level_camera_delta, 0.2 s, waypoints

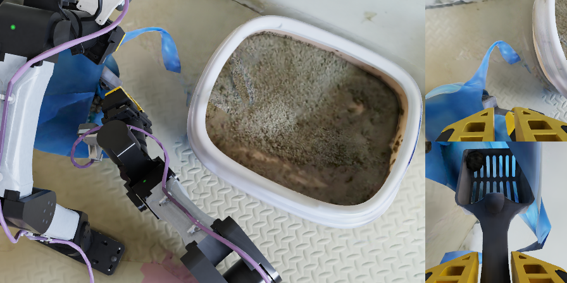R -181 996 363, -24 35 91, -42 -88 23, 21. L -174 823 417, 33 85 41, 78 0 -62, 11. Camera 1136, 0 97 26, 100 0 0

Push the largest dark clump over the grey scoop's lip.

R494506508500487485479 L500500500500500500499
